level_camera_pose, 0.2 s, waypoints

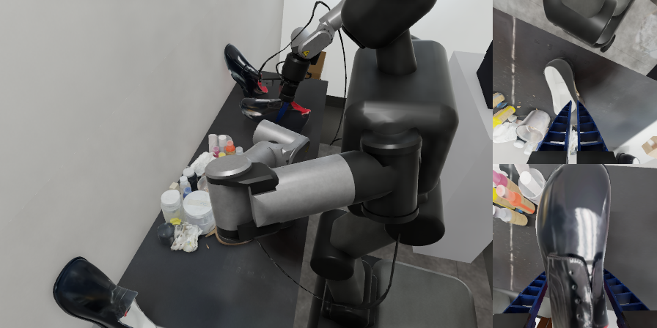R 127 811 1072, -27 96 -8, 11 11 99, 84. L 83 805 603, 1 100 4, 18 4 -98, 10. Camera 922, 0 71 70, 100 0 0
R532703518473596492511511599084 L521701401501600504518504402010

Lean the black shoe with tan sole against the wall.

R524698528461592494511512599043 L518699403510599505525503403085
